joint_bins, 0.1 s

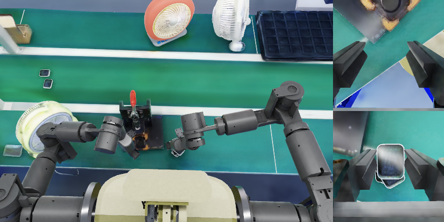R joints -10 99 -5 -93 61 84 85, 320 -47 65, 29 12 -95, 33 -94 -2, 36. L joints 30 89 -19 -112 -65 117 -60, 276 160 88, 2 -1 -100, -64 -77 -1, 53. Camera -31 9 1236, 39 0 -92, 2 -100 1

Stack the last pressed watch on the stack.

127 128 128 127 127 129 128 86 128 128 128 128 128 128 128 179
